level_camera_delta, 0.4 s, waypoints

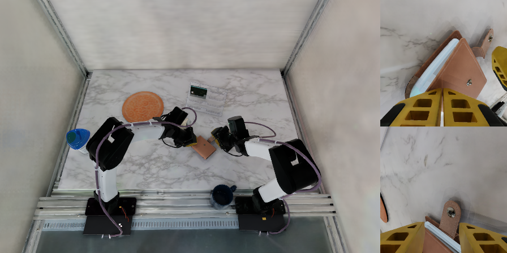R 125 921 481, -48 73 48, 51 68 -53, 30. L 27 923 451, 63 78 3, 77 -63 9, 0. Camera 954, 1 86 51, 100 -1 0

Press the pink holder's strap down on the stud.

R498512502500500500499 L502501503502499500500
